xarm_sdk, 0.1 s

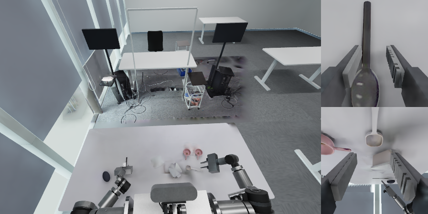R 382 -338 121, 15 66 -74, -98 21 -1, 33. L 443 357 39, 64 3 -77, 5 -100 1, 26. Camera -61 43 1345, 70 -3 -72, -5 -100 -1
right.set_servo_cartesian([381.5, -337.6, 120.9, -179.3, 42.7, -101.5])
right.set_gripper_position(363)
left.set_servo_cartesian([443.0, 357.3, 38.8, 179.6, -39.6, 3.0])
left.set_gripper_position(286)

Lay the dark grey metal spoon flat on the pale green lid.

right.set_servo_cartesian([380.2, -339.4, 118.3, -179.5, 42.4, -101.7])
right.set_gripper_position(353)
left.set_servo_cartesian([443.1, 359.5, 38.8, 179.7, -39.7, 3.5])
